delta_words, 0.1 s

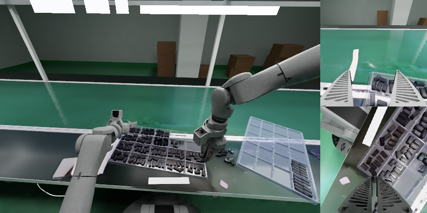R 224 535 396, -1 100 1, -43 -1 90, 12. L -207 514 633, 0 49 87, 100 2 0, 119. Base. Camera 600, 1 53 85, 100 -1 0

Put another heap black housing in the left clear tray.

R left 37 up 5 away 49 cw 14 close 5 L tipaway 0
